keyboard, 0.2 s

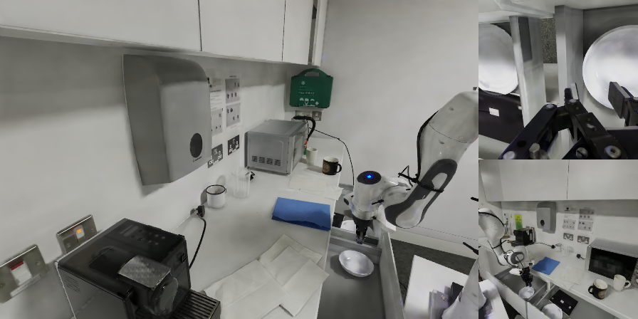R 505 660 798, 20 95 25, -42 31 -85, 38. Camera 601, 0 36 93, 100 1 0

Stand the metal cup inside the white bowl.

> d27 f1 w50 k1 e6 j2 x1
